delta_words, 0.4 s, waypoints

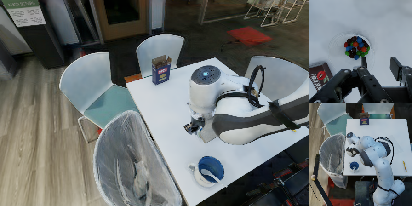R 207 569 341, 22 97 11, -87 25 -43, 42. Camera 672, 1 76 65, 100 -2 0

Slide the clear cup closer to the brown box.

R right 8 down 30 away 4 tipaway 0 close 22
